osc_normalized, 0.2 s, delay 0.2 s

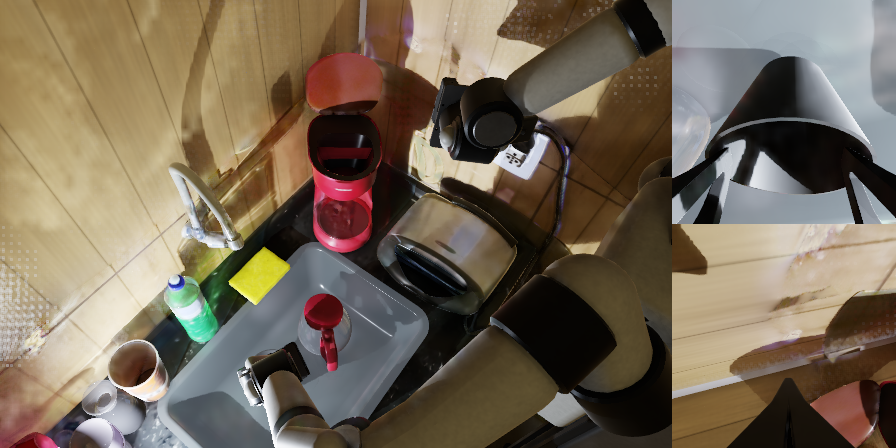R 353 -156 519, 55 -80 -25, -7 25 -96, 0. L 398 281 97, 33 -13 -94, 38 92 1, 70. Camera 114 440 1064, 35 -43 -83, -78 -62 0

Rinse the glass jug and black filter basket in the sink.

[0.000, 0.000, 0.000, 0.000, 0.000, 0.000, 1.00, 0.003, 0.005, -0.027, -0.002, -0.005, -0.003, -0.89]
